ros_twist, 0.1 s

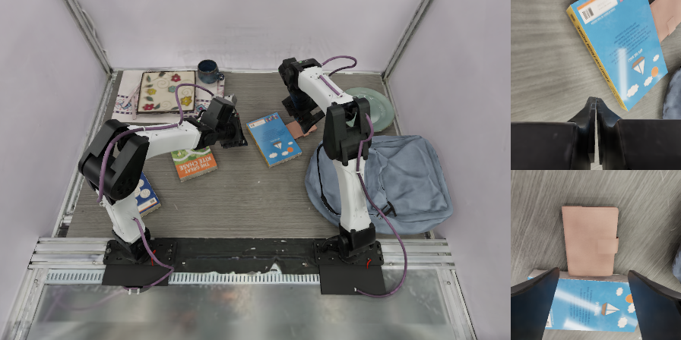R 447 -188 59, 18 -35 -92, -87 -49 2, 88. L 354 9 68, 54 -46 -71, -11 -87 47, 0. Camera -184 -14 863, 47 -2 -88, 0 -100 2

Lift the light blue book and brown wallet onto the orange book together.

right_twist: {linear: {x: 0.000, y: 0.000, z: 0.000}, angular: {x: 0.00, y: 0.00, z: 0.00}}
right_gripper: {position: 0.088}
left_twist: {linear: {x: 0.002, y: -0.013, z: -0.006}, angular: {x: 0.02, y: 0.03, z: -0.04}}
left_gripper: {position: 0.000}
